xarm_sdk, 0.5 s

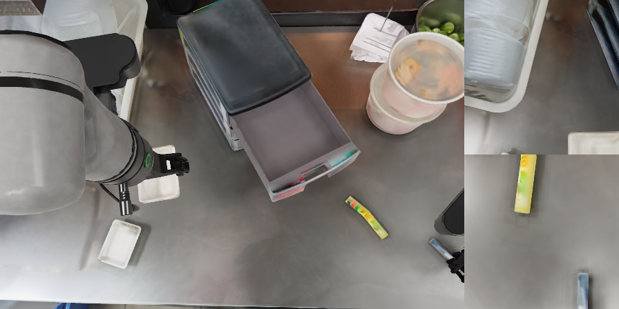R 220 -357 10, 0 0 -100, 71 -71 0, 9. L 306 134 223, 22 4 -97, 19 -98 0, 55. Camera 147 -3 713, 36 6 -93, 3 -100 -5
right.set_servo_cartesian([219.5, -357.0, 10.3, 179.8, 0.1, 44.9])
right.set_gripper_position(118)
left.set_servo_cartesian([306.2, 134.1, 222.6, 179.9, -13.0, 11.1])
left.set_gripper_position(755)

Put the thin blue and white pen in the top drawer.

right.set_servo_cartesian([219.8, -356.4, 29.6, 180.1, 0.1, 44.9])
right.set_gripper_position(0)
left.set_servo_cartesian([302.8, 141.6, 128.0, 179.8, -12.7, 11.5])
left.set_gripper_position(594)
